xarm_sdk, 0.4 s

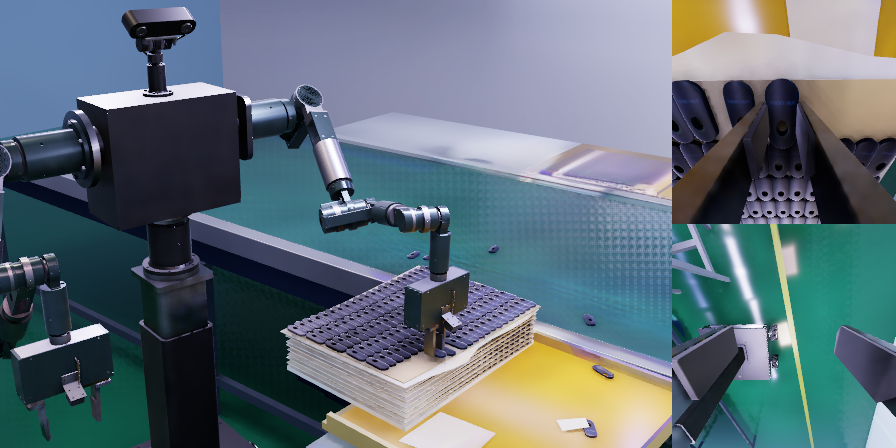R 481 -424 140, 2 0 -100, -1 -100 0, 80. L 671 265 124, 0 -1 -100, 8 -100 1, 20. Base. Camera 1659 -801 919, -73 59 -34, 63 78 0
right.set_servo_cartesian([480.6, -423.5, 140.2, 179.8, -0.9, -0.7])
right.set_gripper_position(850)
left.set_servo_cartesian([671.0, 264.6, 124.4, 179.6, 0.1, 4.8])
left.set_gripper_position(211)
base.move(0.0, 0.0, 0.0)

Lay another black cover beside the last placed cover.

right.set_servo_cartesian([480.6, -423.5, 140.2, 179.9, -1.0, -0.7])
left.set_servo_cartesian([671.0, 265.4, 117.7, 179.6, 0.2, 4.8])
left.set_gripper_position(0)
